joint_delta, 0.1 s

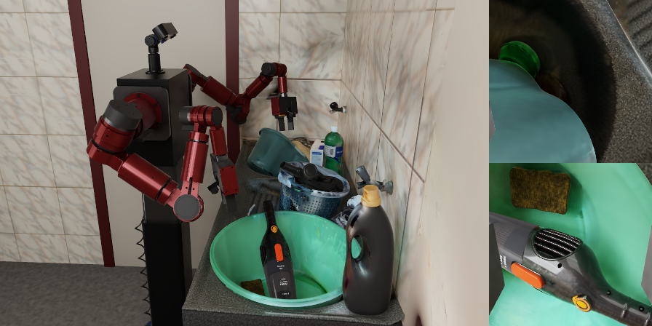R joints 148 -84 64 115 55 -149 43, 327 -382 249, 14 3 -99, -36 93 -2, 54. L joints -141 -73 115 -93 -52 116 -5, 496 391 284, 13 -27 -95, -58 -80 15, 62. Camera 490 -1494 791, -10 93 -34, 99 10 0

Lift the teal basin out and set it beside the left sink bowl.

R500500500500500500500501 L514608477532436452407500
